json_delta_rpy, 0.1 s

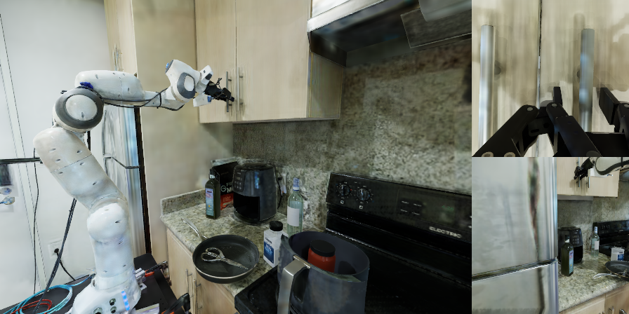R 598 125 701, 94 1 -34, -2 100 -1, 43. Camera -48 -737 549, 62 77 -15, 78 -62 -1

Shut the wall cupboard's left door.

{"arm": {"position": {"x": -1.7, "y": 0.3, "z": -0.4}}}
